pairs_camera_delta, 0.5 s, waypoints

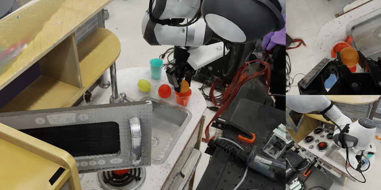R 129 -28 1153, 0 77 64, -77 41 -49, 41. Camera 816, 0 -75 -66

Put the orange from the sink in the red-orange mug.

position x=+3 y=+10 z=+20 rotation rx=+1.2 ry=+0.2 rz=-0.2 grip=-40
